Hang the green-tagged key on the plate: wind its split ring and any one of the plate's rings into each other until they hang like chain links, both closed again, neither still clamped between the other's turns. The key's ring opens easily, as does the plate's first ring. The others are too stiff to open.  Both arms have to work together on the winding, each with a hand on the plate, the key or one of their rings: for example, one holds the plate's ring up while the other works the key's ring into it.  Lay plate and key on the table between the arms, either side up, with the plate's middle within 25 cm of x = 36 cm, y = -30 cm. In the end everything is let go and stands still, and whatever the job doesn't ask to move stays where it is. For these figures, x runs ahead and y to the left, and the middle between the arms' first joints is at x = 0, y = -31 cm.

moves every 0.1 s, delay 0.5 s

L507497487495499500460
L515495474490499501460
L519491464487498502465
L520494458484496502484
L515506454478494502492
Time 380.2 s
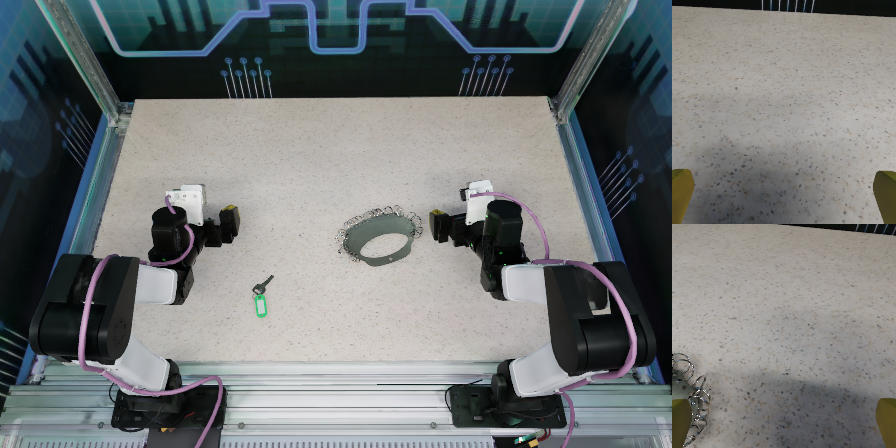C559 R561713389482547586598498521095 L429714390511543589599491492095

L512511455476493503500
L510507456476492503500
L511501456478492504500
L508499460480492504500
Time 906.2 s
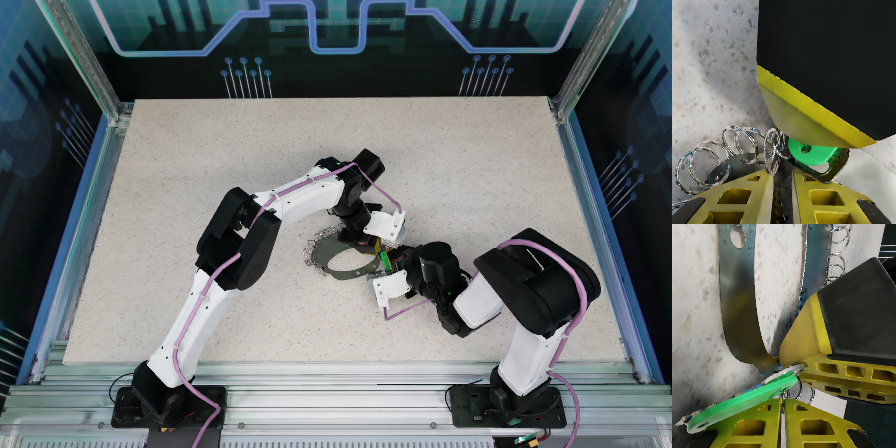C559 R524728371452550572475413543003 L519732373543588480459499409012

L504495503502500498500
L504496503502500498500
L504496503502500498500
L504496503
L504496503
L503496503
L503496503
L503496503
L503496503
L502496503
L501497502
L501497502
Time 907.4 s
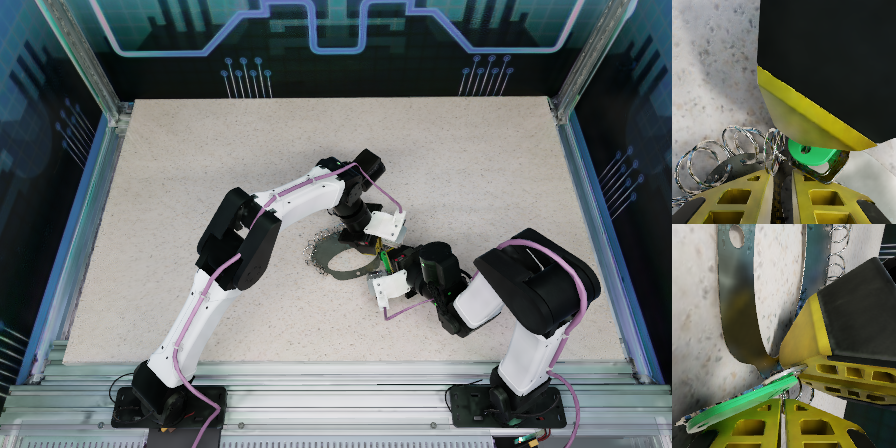C559 R524728371452550573475413543003 L519732373543588480460499408012

L501497502
L501497502
L501497502
L501497502
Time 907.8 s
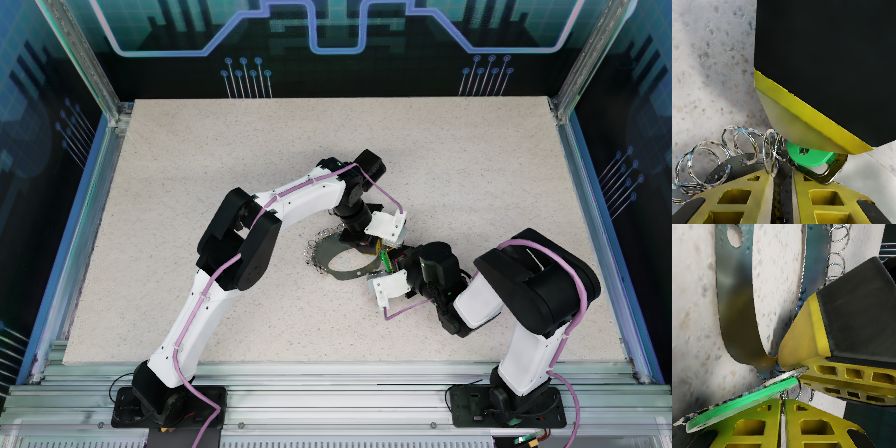C559 R524728371453550573475413543003 L520732373543588480460499408012

L501497502
L501497502
L501497502
L501497502
R499499499 L501497501
R499499498 L501497501
R499499498 L500497501
R500499497 L500498501
R500499497 L500498501
R500499496 L500498501
R500499496 L499498500
R500499495500499501498 L497498500
R500498495 L497499500
R500498496 L497499500
R500498496 L497498500
R500496497 L497499500
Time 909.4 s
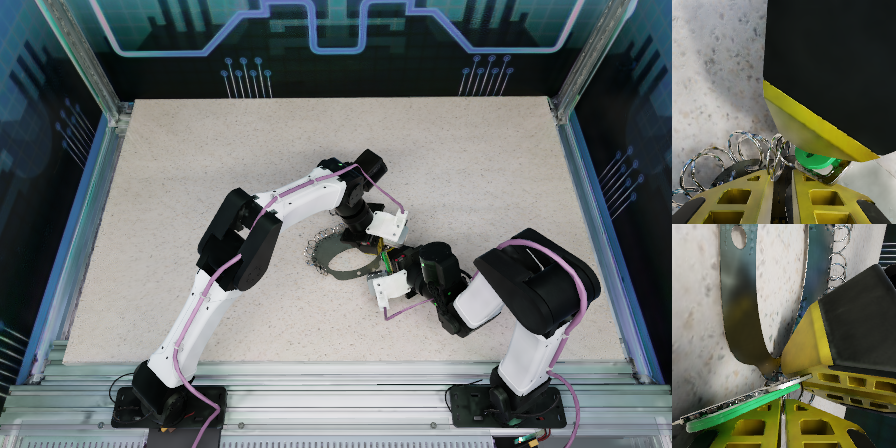C559 R525728371453550573475414543003 L520732373544588481459501409012

R499496498 L498499500
R499494500 L498499501
R498493502 L499499500
R498493502
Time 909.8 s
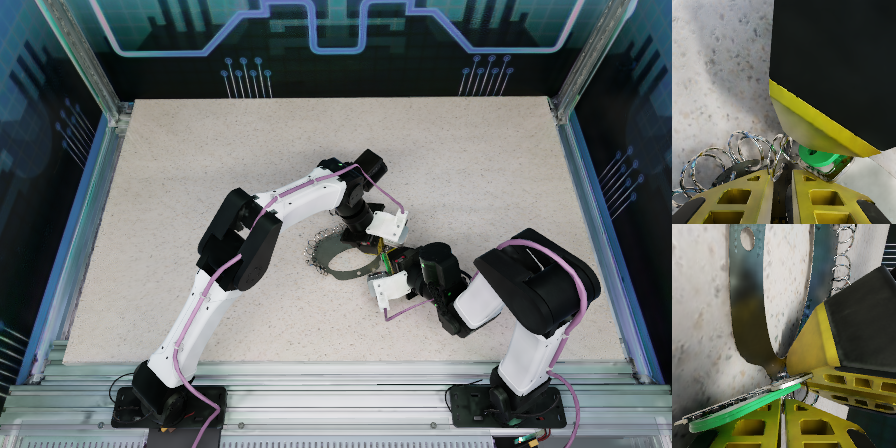C559 R525729370453551572474414544003 L521732373544588481459501409012

R498493502
R498494502
R499495502
R499496502
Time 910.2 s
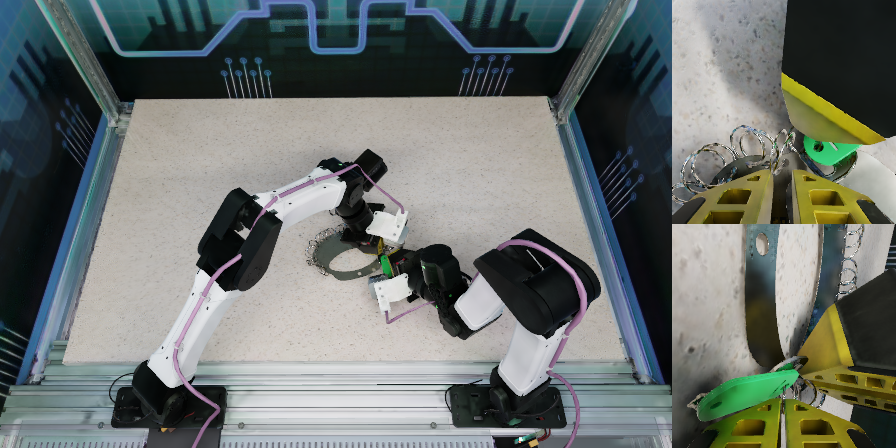C559 R525730369453552571474415545003 L521732373544588481459501409012

R499496502
R499497502
R499498501
R499498501
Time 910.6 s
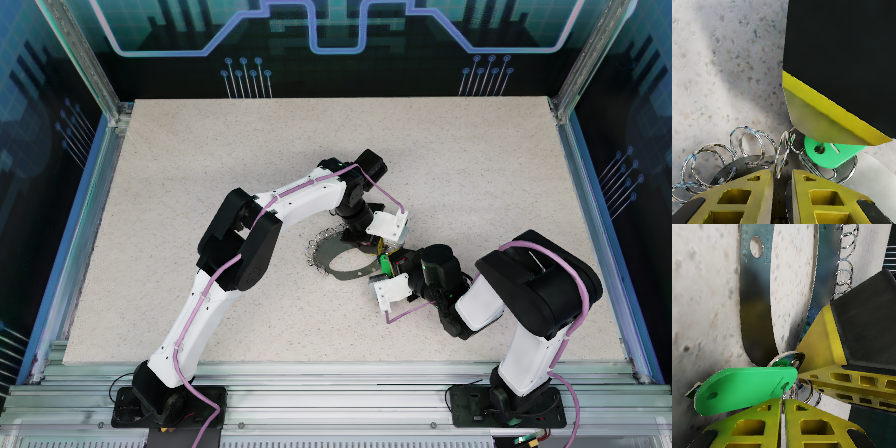C559 R525729369452551571474414544003 L521732373544588481459501409012

R499498501
hold
hold
L499502500
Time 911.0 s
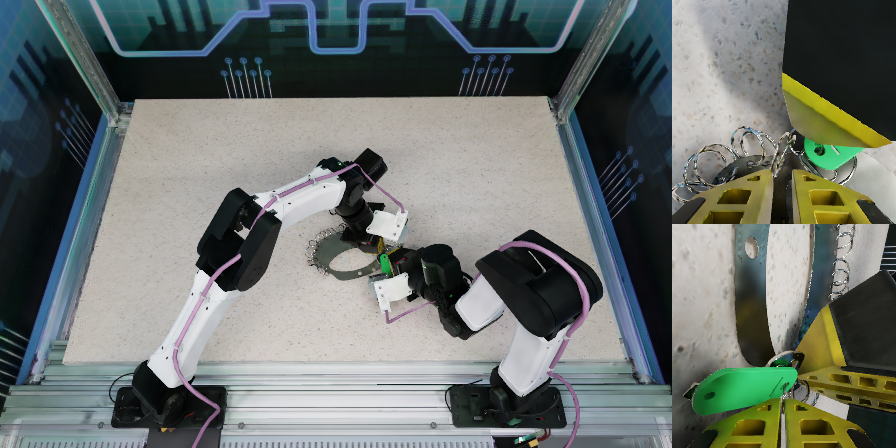C559 R525729369452551572474414544003 L521731374544588482459501409012

L499503500
L499503499
L499504499
L499504499
L499505499
L499505499
L498506499498500501500
L498506499
L499505498
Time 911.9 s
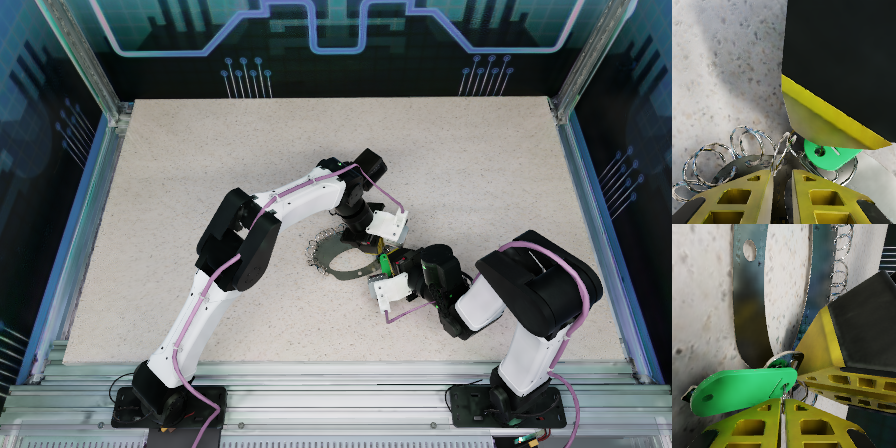C559 R525729369452551572475414544003 L521731373544588482459501409012

L499505498
L499505498
L499505498
L499505498
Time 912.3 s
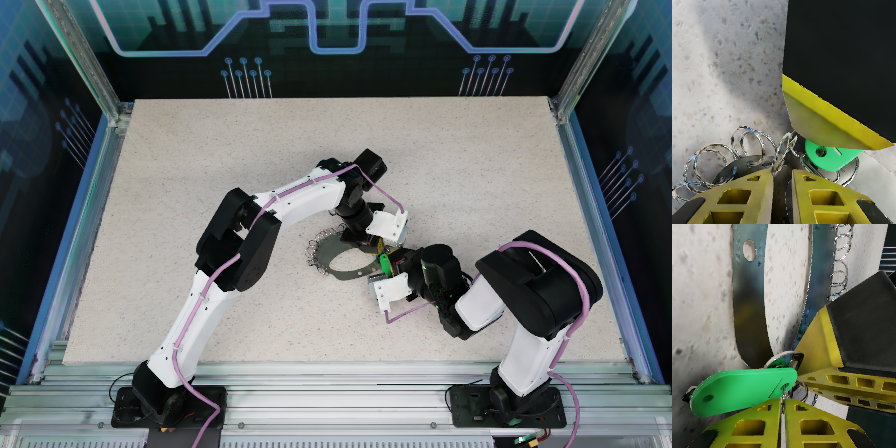C559 R525728369452551572475414544003 L521731373545588482459502409012

L499505498
L499505498
L499505498
L499505498
L499506499
L499506499
L499506499
L498505499
L498505499
L498505498
L498504498
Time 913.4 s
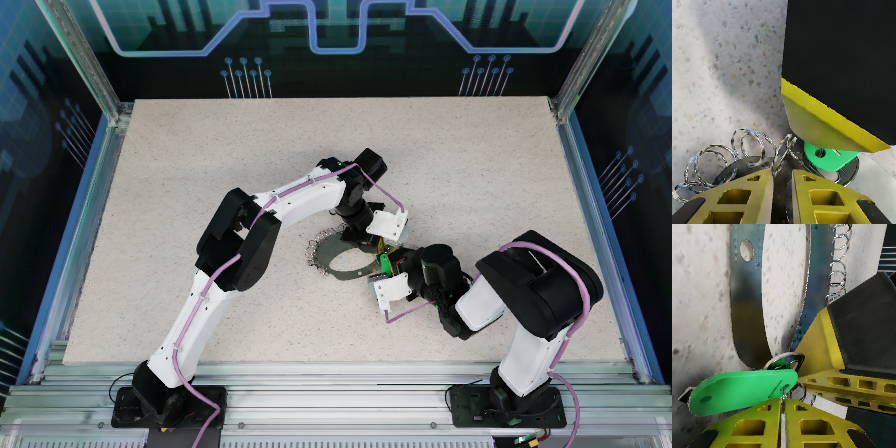C559 R525728369452550572475414544003 L521731373545587481459501409012

L498504499
L498503499
R501500501 L498503499500500501494
R501500502 L498502499500500501494
R502500502 L498501500501500501492
R502501501500501499498
R502502501
R502502501
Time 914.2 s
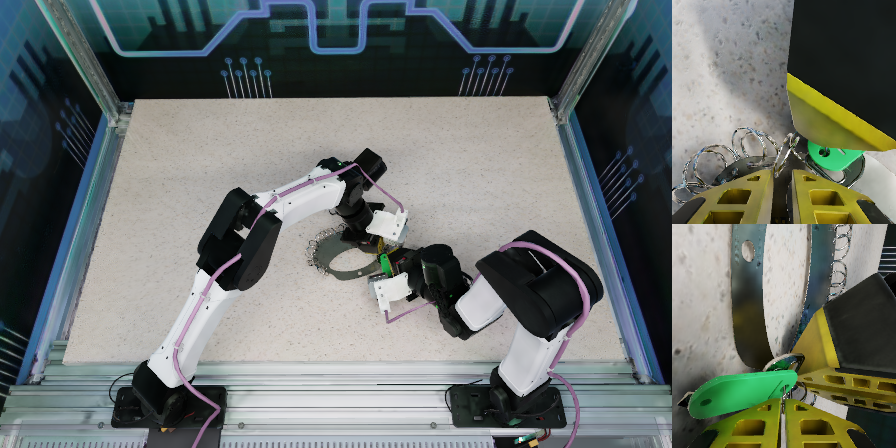C559 R525728369452550572475414544003 L521732374545587481459500409010

R503502502
R503502502
R503502502
R503502502
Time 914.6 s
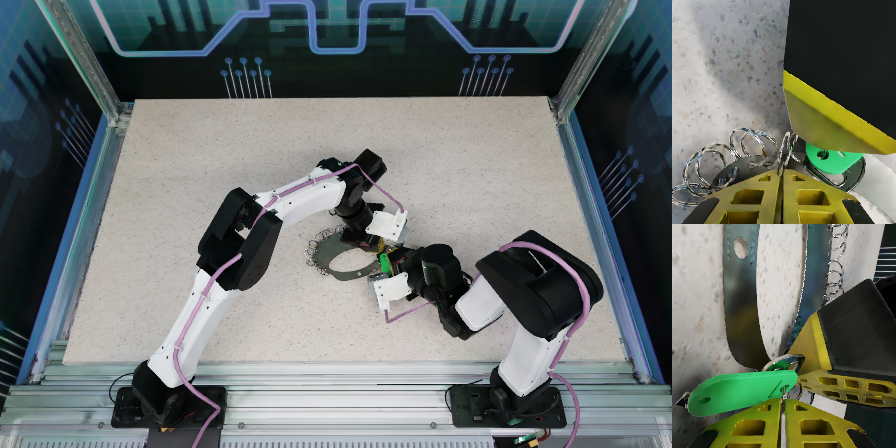C559 R524728369451550572475413543003 L521732373545587480459500409002

R503502502
R503502502
R503502502
R503502502
R503502502
R503501502
R502501501
R502502501
R502502501
R501501501
R501501501 L498501500
R501501501 L498501500
R501501501 L498501500
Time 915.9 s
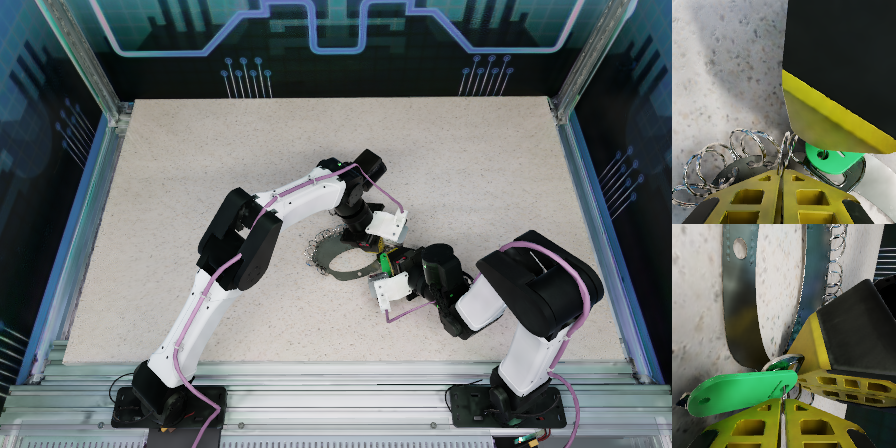C559 R524728369451550572475413543003 L521732373545587480459500409002

R501502501 L498501500
L498501500
L498501500
L498501500
L498501500
L498501500
L498501500
R501502500 L498501500
R502502500 L498501500
R502503500499501500498 L498501500
R503503500 L498501499
R503503500 L498501499
R503504500499502499498 L498501499
R503504499 L497501498
R504505500 L497501498
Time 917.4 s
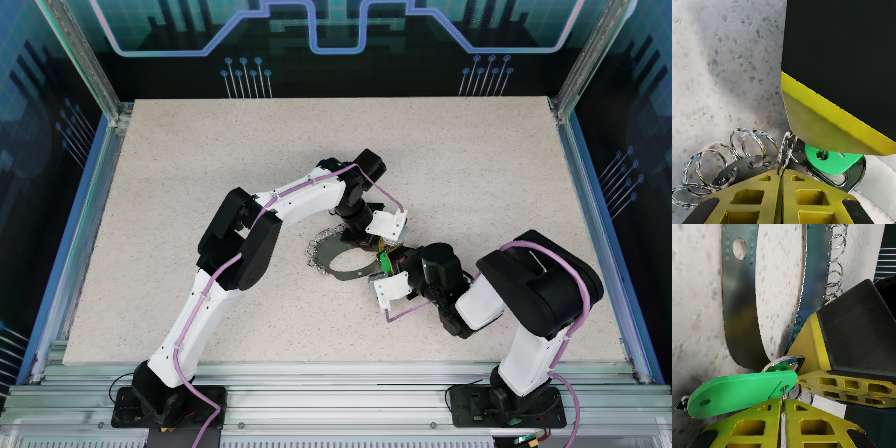C559 R524728370451550572475413543003 L521732374545587481460501409002

R504505499 L497501498
R504505499 L497501498
R504505499 L497501497
R504505499 L497501497
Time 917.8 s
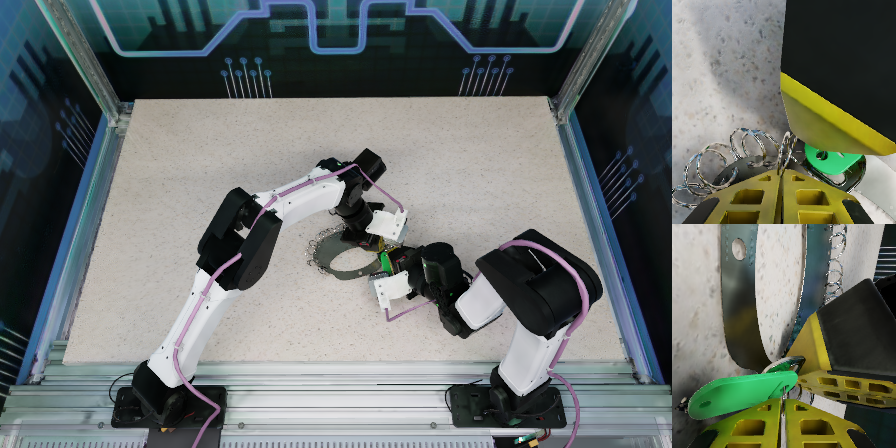C559 R525728370451550572475413543003 L521732374545587481460501409002

R504505499 L497501498
R504505499 L497501497
R503504498 L497501497
R503504498 L497501497
R503504498 L497501497
R503504498 L497501497
R503504498 L497501497
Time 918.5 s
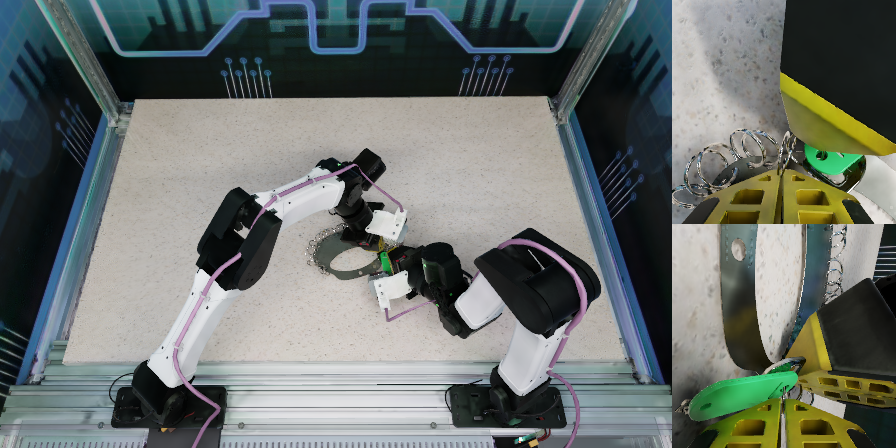C559 R525728370451549572475413543003 L521732374546587482460502408002

R503504498 L497501497
R503504498 L497501497
R503504498 L497501497
R503504498 L497501497
R502503498 L497501497
R502503498 L497501497
R502503498 L497500496
R502503498 L497500497
R502503499 L497500497
R502502499 L497500497
R502502499 L497500497
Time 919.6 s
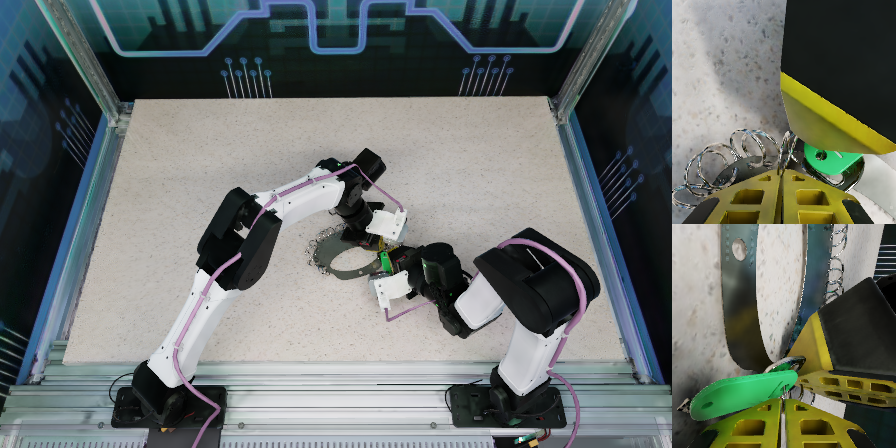C559 R525728371452549572475413543003 L521732374546587482460502408002

R502501499 L497500497
L497500497
L497500496
L497500496
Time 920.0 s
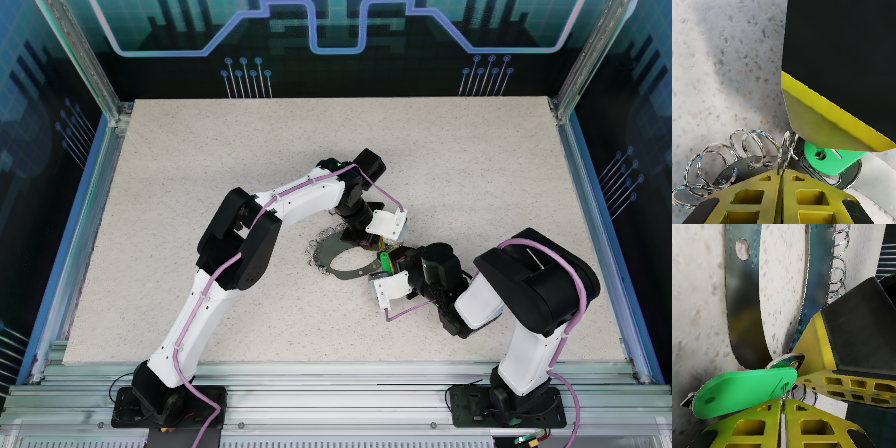C559 R525729370452550572475413544003 L521732374546587482460502408002

L497500497
R500499499500499500498 L498499496498500501498
R499498499 L498497496498499501498
R499497499500498501498 L498496496497499500498
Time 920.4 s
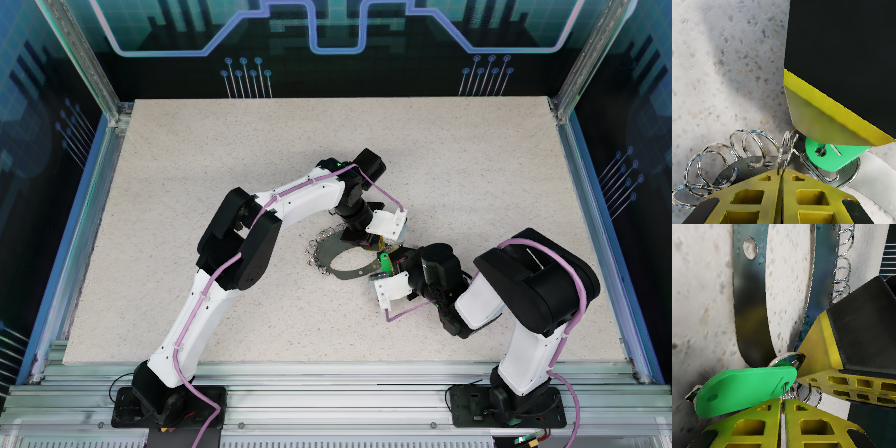C559 R525729370453551572475414544003 L521732374546587482460502408002

R499495499 L498494496497499500498
R499493499501497501498 L498492496497498499498
R499492498501497501498 L498491496497498499498
R499490499502496502498 L498489497497498499498
R499488500502496502498 L498487498497498498498
R498486500503496502498 L498485499497498497498
R498484501504496502498 L498483499497498497498
R498483502505496502498 L498480500498498496498
R497481503505496503498 L499479500498497496498
R497479504506496503498 L499477500498497495498
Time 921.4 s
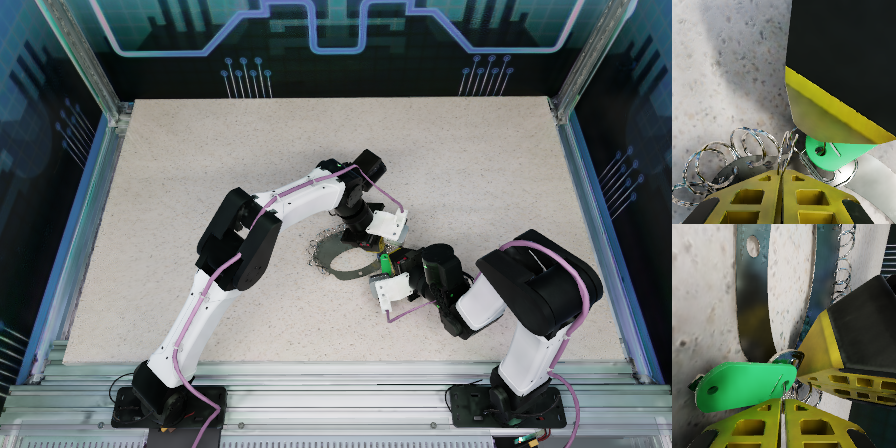C559 R525729369452551571475414545003 L521732374546587482461501408002

R496478506507496503498 L500475501498498495498
R495478506507496503498 L501474501498499494498
R495477507508496504498 L501472502499499493498
R495476507508496504498 L501472502499499493498
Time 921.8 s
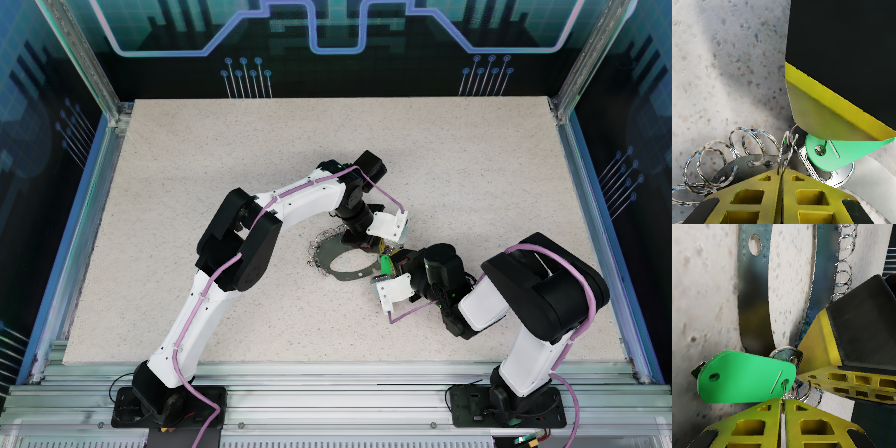C559 R526729368451552570474415546003 L521732373545587481461500408002

R495475508509497504498 L501471503499499493498
R497475509509498504498 L501472504500499493498
R497475510509498504498 L501472504500499493498
R497476510509498504498 L501473504500499493498
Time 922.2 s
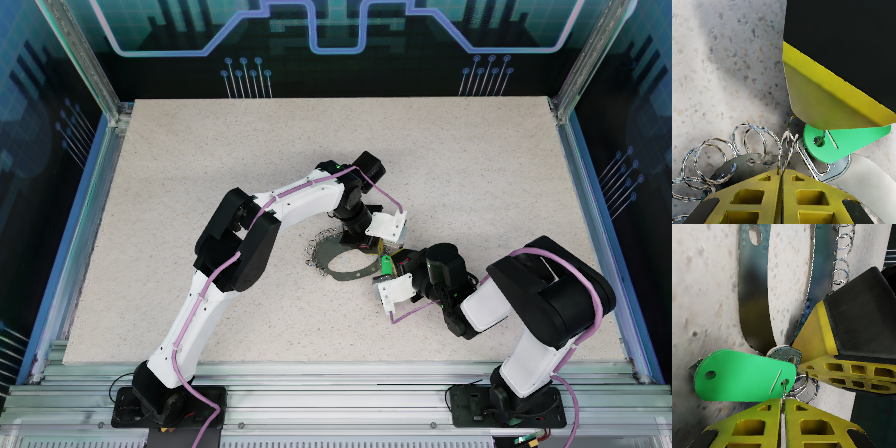C559 R526728368451552569474415546003 L520732372545587481463499407002

R497476510509498504498 L502474505500499493498
R497477510509499504498 L502474505499499494498
R497477510509499503498 L502474505499499494498
R497477510509499503498 L502475504500499494498
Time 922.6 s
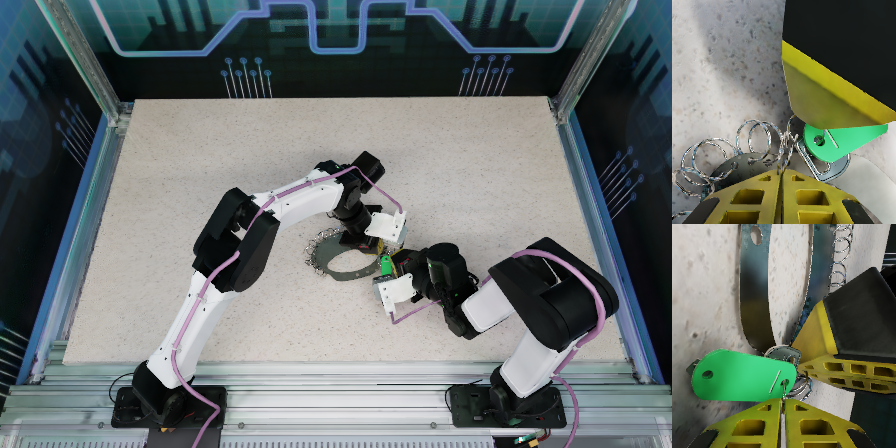C559 R526727367449552569474415545003 L520731372545587481463499407002

R498479509508499503498 L502477504500500494498
R498486507505499503498 L502483501499500496498
R498494504 L503492498498501498498
R498499502 L503497496
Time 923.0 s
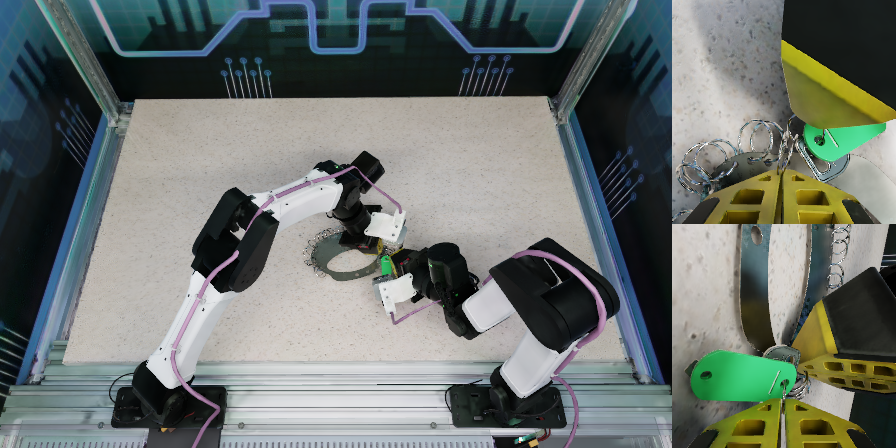C559 R526727368449551569474414545003 L520731372546587481464499407002

L504499496
R499502501 L504500496
R500502501 L504500496
R500503500 L504501497
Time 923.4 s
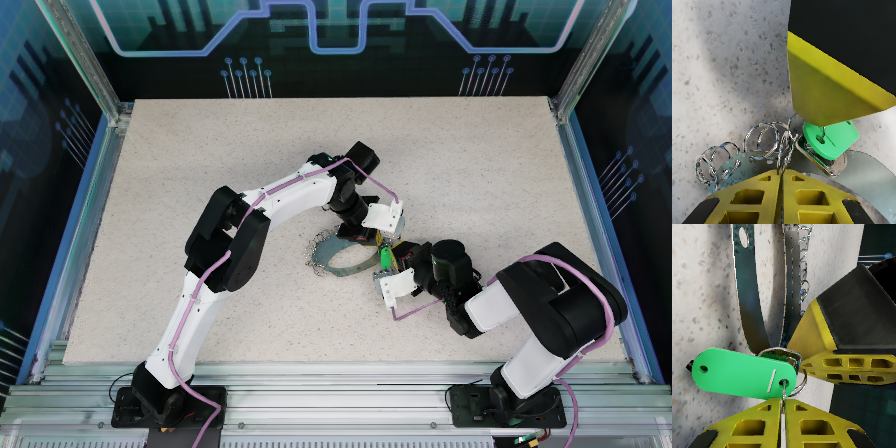C559 R525721370447545572477411538003 L519725374549585483465501406002

R500503500 L503502497
R500503500 L503502497
R500504499 L503502497
R501504499 L503502497
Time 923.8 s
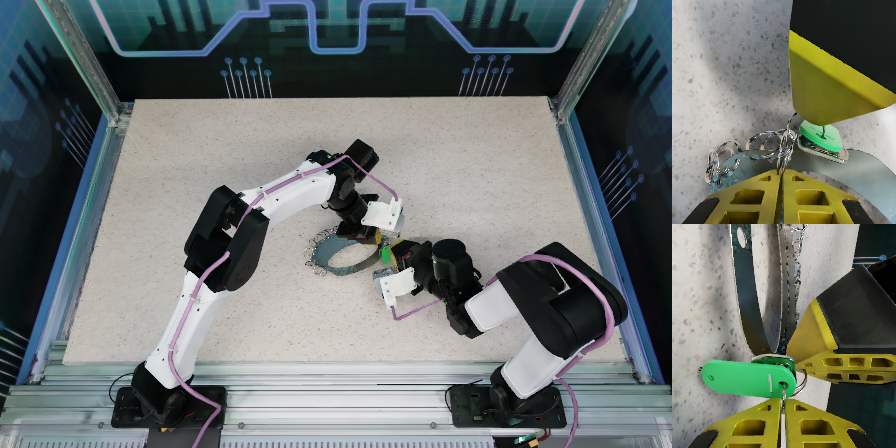C559 R525721370446543572477410537003 L519724375549585483466501406002

R501503499 L503502497
R501503499 L503502497
R501503499 L503502497
R501503499 L503502497
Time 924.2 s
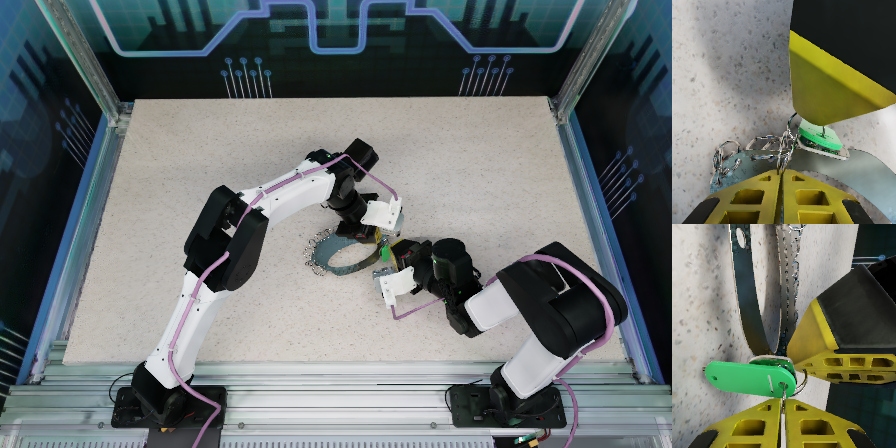C559 R525720370446543572477410537003 L519724375549585483466501406002

R501503499 L503502497
R501503499 L503502497
R501503499 L503502497
R501503499 L503502497
R501503499 L503502498
R501503499 L503501498
R501503499 L503501498
R500502499 L502501497
R500503499 L502501497
R500502499 L502501498
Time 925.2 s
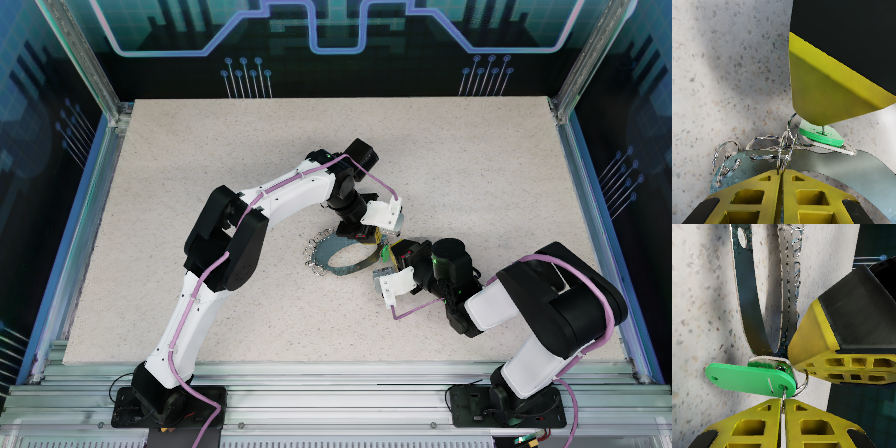C559 R525721370446544572477410538003 L519724375549585483466501406002

R499502498499499499498 L504499498499500497498
R498502497499498499498 L505497498499499495498
R498500497 L505495498498499494498
R498499497500497500498 L505494499498498493498
R497497497500496500498 L505492499498498493498
R496495497501496501498 L504490499498497492498
R495493497501495501498 L503487499498496492498
R494491498502495502498 L502485500499496492498
R493489498502495502498 L501482501500495492498
R493487499503495503498 L501478502501495492498
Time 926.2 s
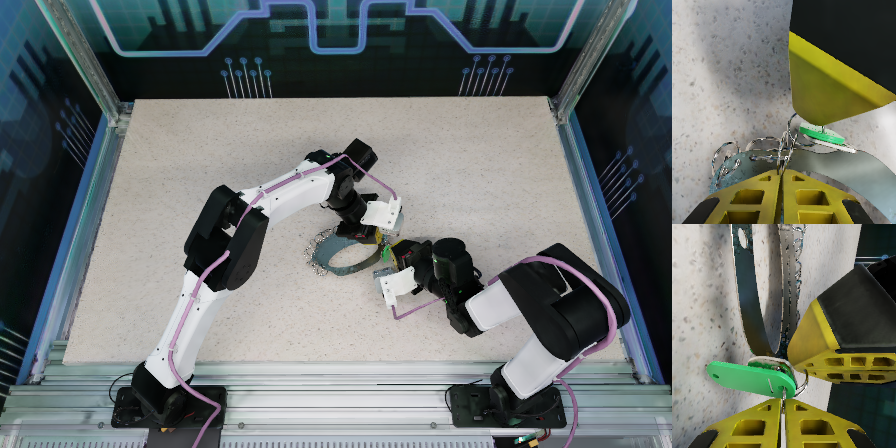C559 R525721370446544572477410538003 L519724375552584481466500406002

R492485500504495503498 L500475504502495492498
R492482502505495504498 L501473506503494491498
R492480503506495504498 L501470507503494490498
R492478504506495504498 L501469508504494490498
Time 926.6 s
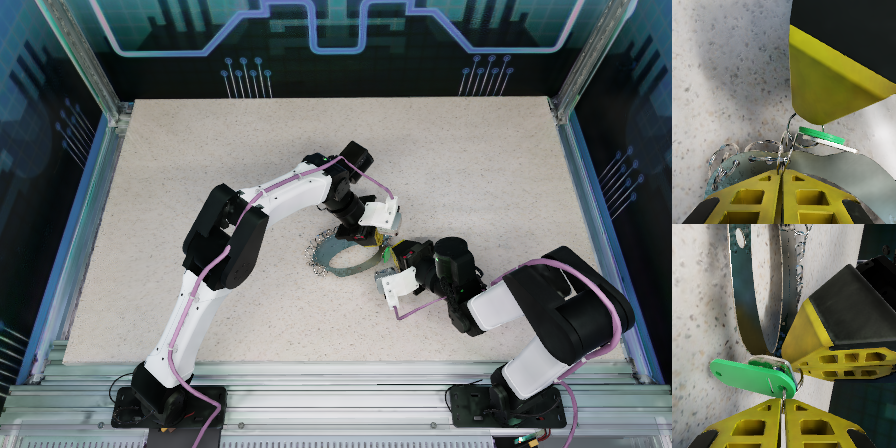C559 R525720369445545570476411538003 L520725373556580478467498406002

R492478504507496504498 L501468509504494490498
R492479504507496504498 L501469508504494490498
R493479503506496504498 L501470508504495490498
R493479504506496505498 L501470508505495490498
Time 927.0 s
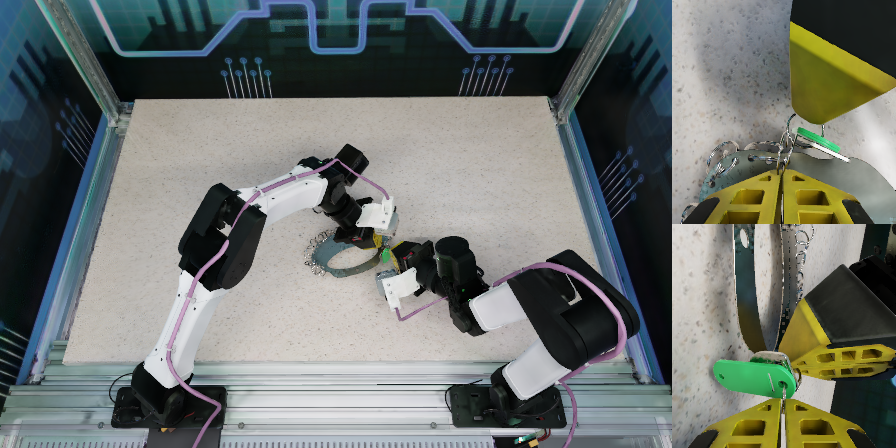C559 R525720368443546568475411539003 L519725372560577476469495405002

R493479504507496505498 L501469509505495490498
R492479504507496505498 L500470509505495490498
R493479505507497504498 L501471509505495490498
R493478505507497504498 L501470509506495490498
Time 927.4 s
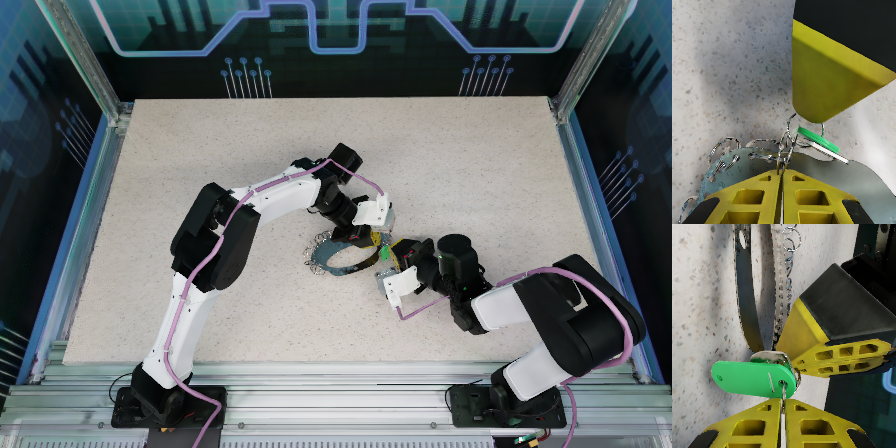C559 R524718368441544567475410536003 L518723372564573477472494404002

R494478506507498504498 L501471509506495491498
R495479506507498504498 L500472509507496492498
R496481506507499504498 L500476509507497493498
R496482506506499504498 L500478508507497495498
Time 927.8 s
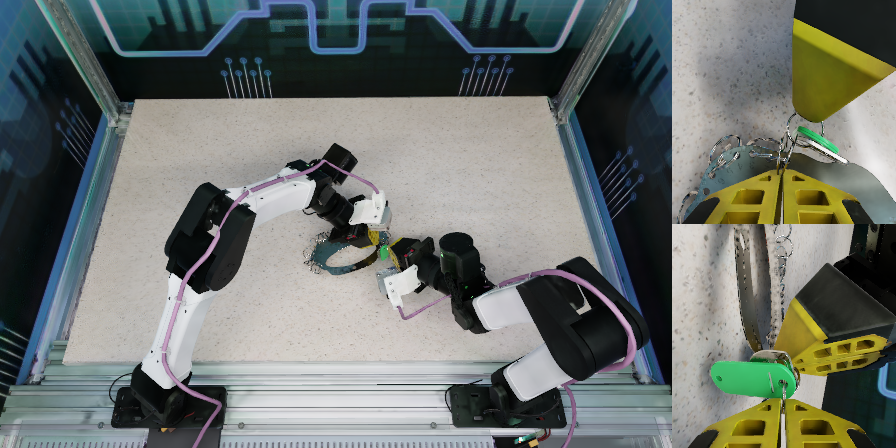C559 R523716368438542566476410535003 L518722371568570477474493404002

R496482506506499503498 L500478508506497495498
R497483506506499503498 L500478508506497495498
R497483506506500503498 L500478508506497495498
R496483506506500503498 L500478508507497496498
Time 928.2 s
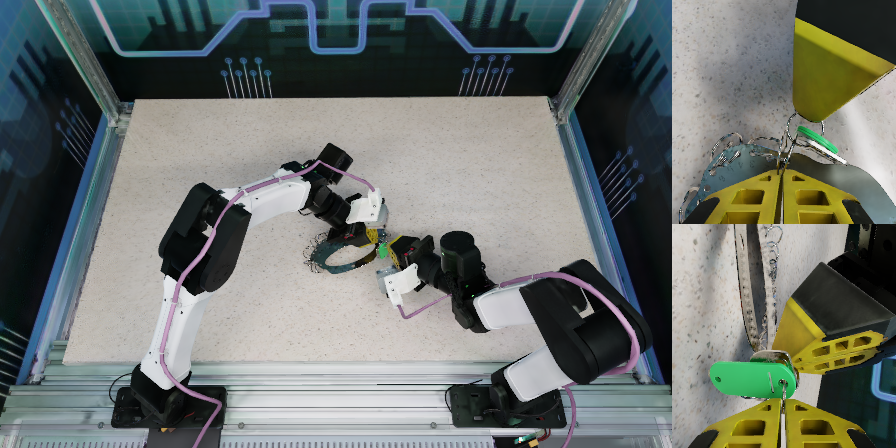C559 R523714368437541566476409534003 L517720372570568478476494403002

R496483506506500503498 L500479508507497496498
R497486506506500503498 L500481508506498496498
R498489504505500502498 L501485506505498497498
R498491504504500502498 L502486505505498497498
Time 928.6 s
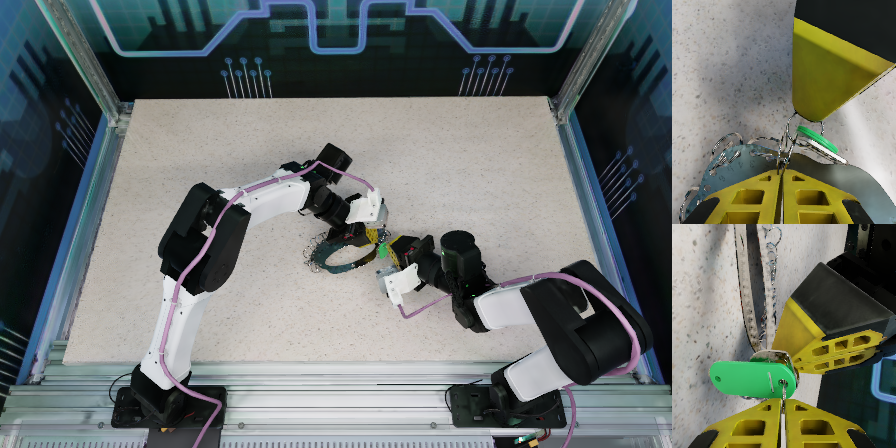C559 R523714368437541566476409534003 L517720372571567478476494403002

R498492503504500502498 L502487505505499497498
R499493503503500502498 L502489504505499498498
R499494502503500501498 L502489504504499498498
R499494502 L502490504504499498498
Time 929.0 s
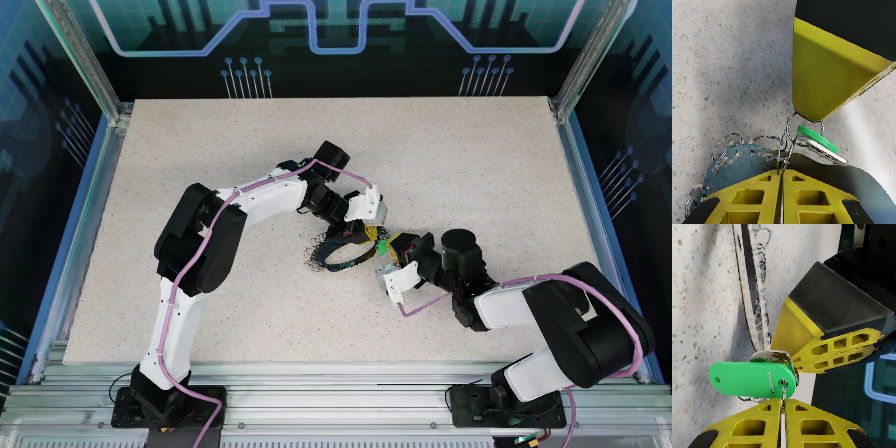C559 R522712369436539566477408532003 L517718372572567480477495403002

R499494502 L502490504504499498498
R499495502 L502490504504499498498
R499495502 L502491504504499498498
R499495502 L502491504504499498498
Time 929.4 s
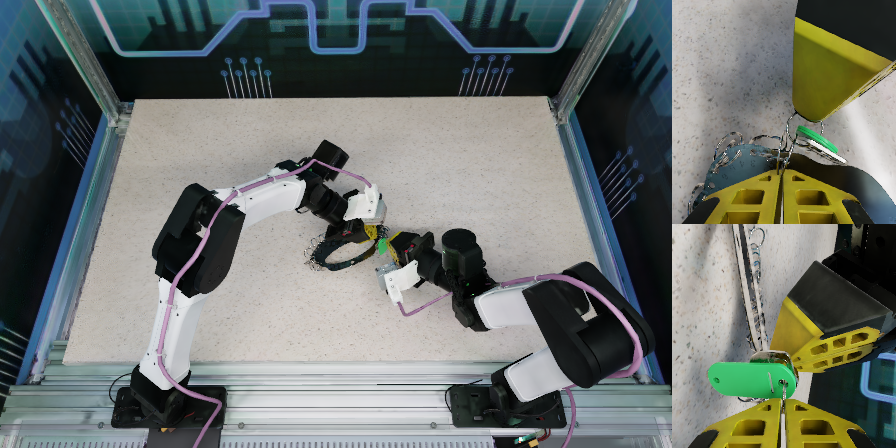C559 R522711369436538567478407531003 L517717373572566481477496403002

R499496502 L502491503504500498498
R499496502 L502491503504500498498
R499496502 L502491503504500499498
R499496502 L502491503504500498498
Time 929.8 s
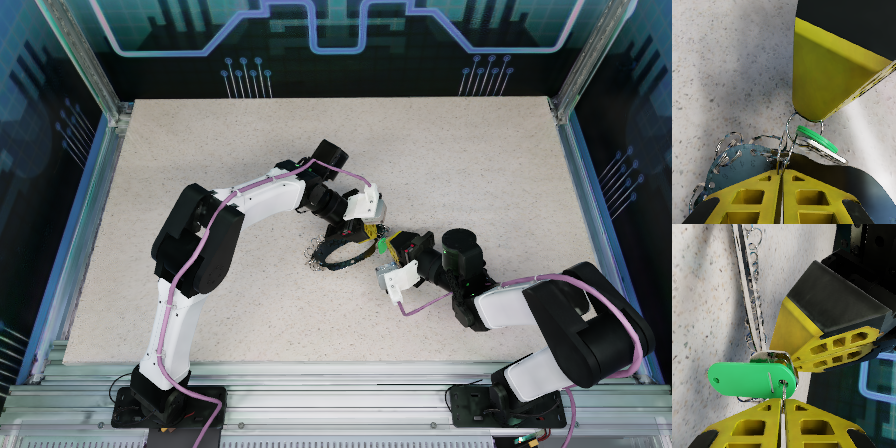C559 R522711369436537567478407530003 L517717373573566481478497403002

R499496502 L502491503504500498498
R499496502 L502491503504500498498
R499496502 L502491503504500499498
R499496502 L502492503504500499498
R499496502 L502492503504500498498
R498496501501499501498 L503489504503499497498
R497496500 L504487504503499495498
R497495499501498501498 L504486503502498494498
R496494498 L503484502502498494498
R495493497501497502498 L503483502501499493498
R495493497500497502498 L503483502501499493498
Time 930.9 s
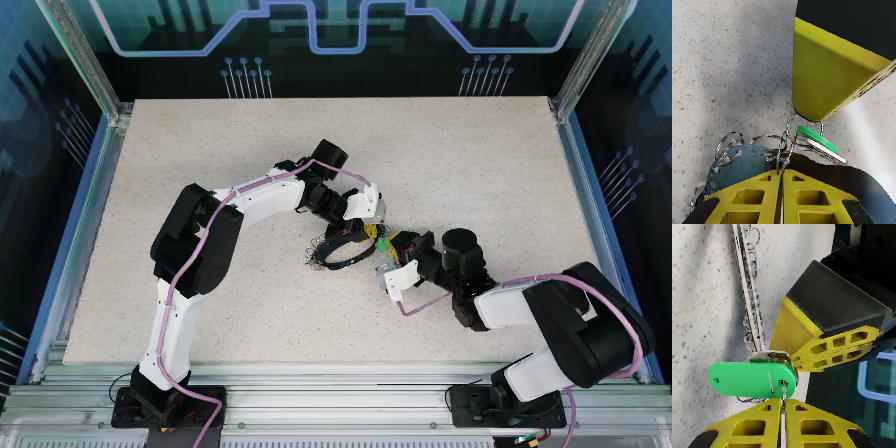C559 R522711370436536567478407530003 L517716373573566482478497403002

R494494496500496502498 L502484501500499492498
R494494496500496502498 L502484501500499491498
R493494496500496502498 L502483501500499491498
R493494496499496501498 L502483501500499491498
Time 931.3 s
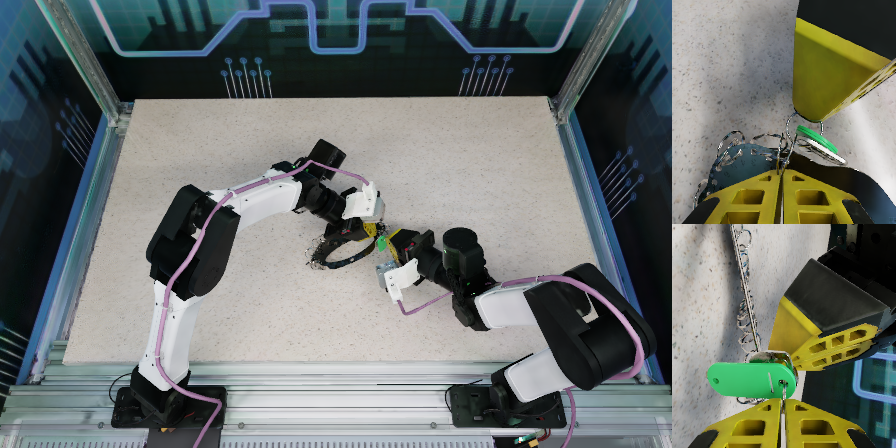C559 R522709370435535568479406528003 L516715373574565484480499402002

R493493496499496501498 L501483501500498491498
R493494496499496502498 L501483501500498491498
R493494495500496502498 L501483501500499491498
R493495496500497502498 L501484501500499491498
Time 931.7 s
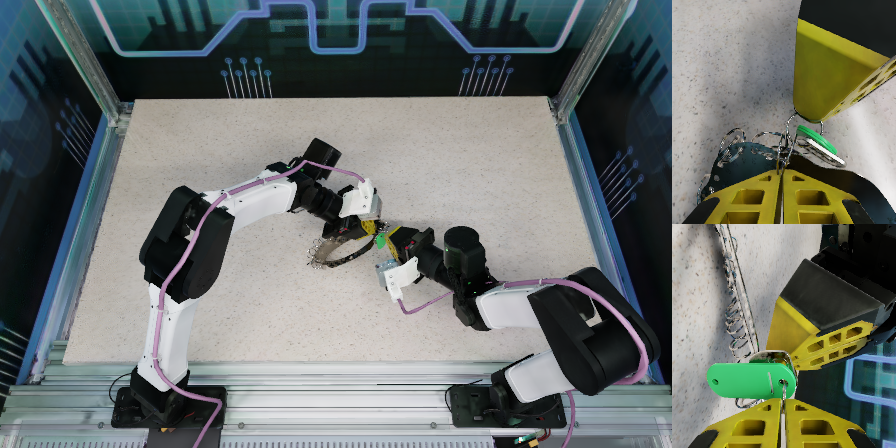C559 R521707370433532567480405526003 L516712373577562485482499402002

R493494496500497502498 L500483501501499491498
R492493496500497502498 L500482501501499491498
R492492496500497502498 L499482502501499491498
R492493496 L499484502501499491498
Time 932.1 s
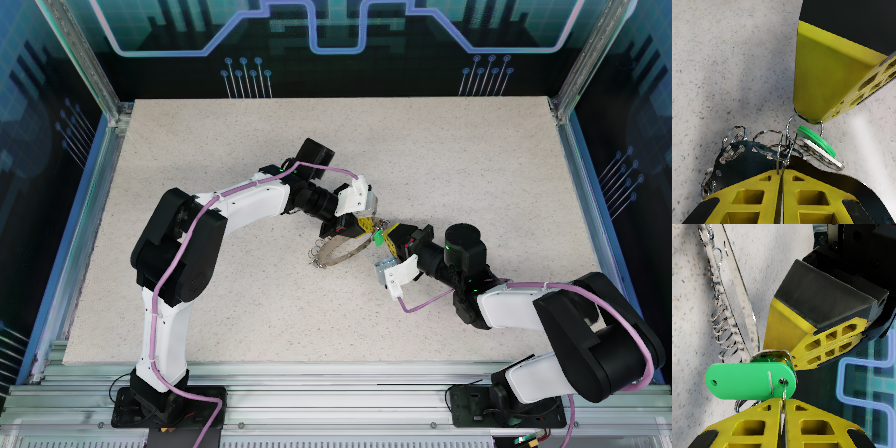C559 R520704370431530566481405524003 L515710373580558486484499401002

R492495496499498501498 L499486501501499491498
R493496496499498501498 L499487501501499492498
R493497497499498502498 L500488501501499492498
R494497497 L500488502501499492498
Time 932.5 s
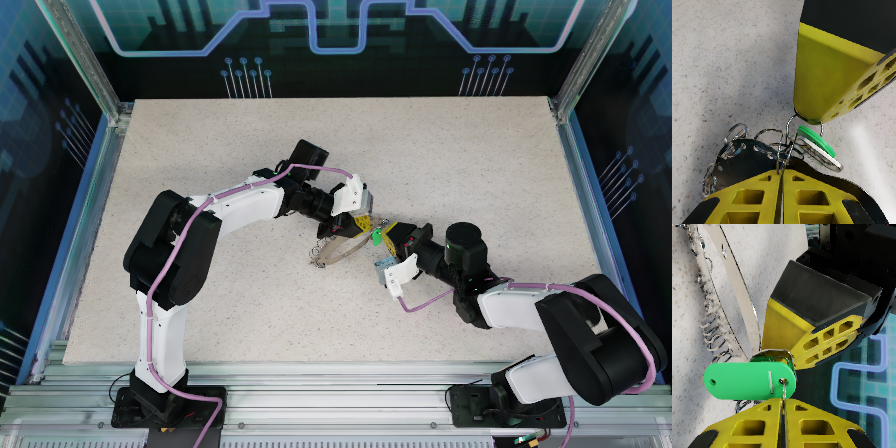C559 R519701369429528565482404522003 L513707372583554488486498401002

R494497497499498502498 L499488502502499493498
R494496498 L499489502502500494498
R495497498 L499490502502500495498
R496498499 L500493502502501496498
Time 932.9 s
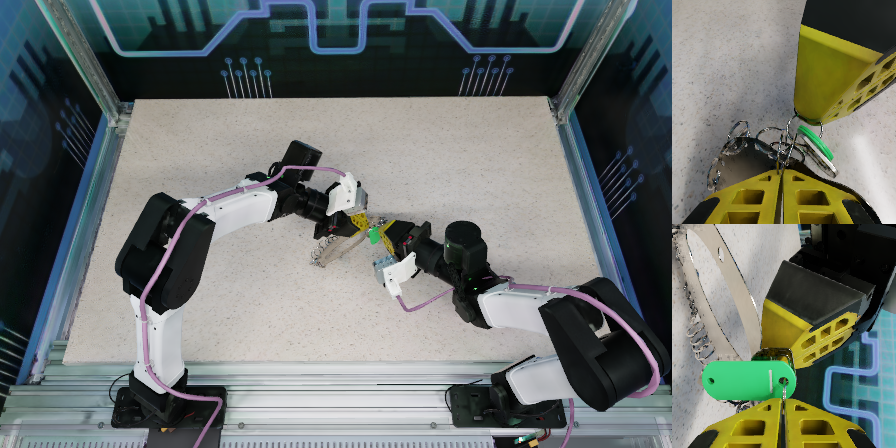C559 R517699369428526564483404520003 L512705372586551489488498401002

R497500498 L500494502502501496498
R497500498 L501494502502501496498
R497500498 L501494502502501496498
R498500499 L501494502502501496498
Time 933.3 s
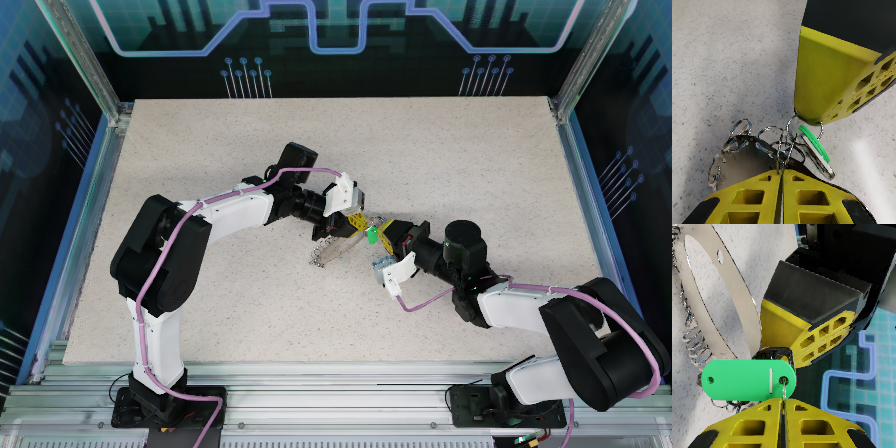C559 R517698369426525563483403519003 L511705371587549490490498401002

R498500499 L501494503502501496498
L501494502502501497498
L502495502502500497498
L502495502503500498498
L502496502
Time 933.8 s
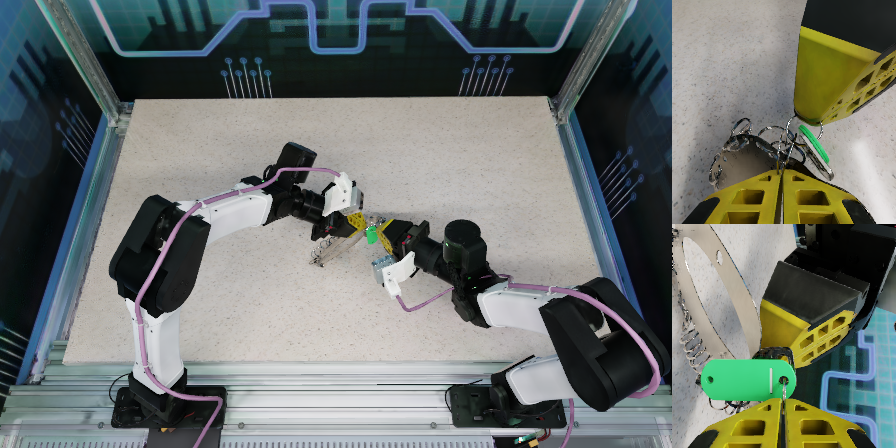C559 R516698369426525563484403519003 L511704371587548490490497401002

L502496502
L502496502
R499502499 L501497501
R499502499 L501497501
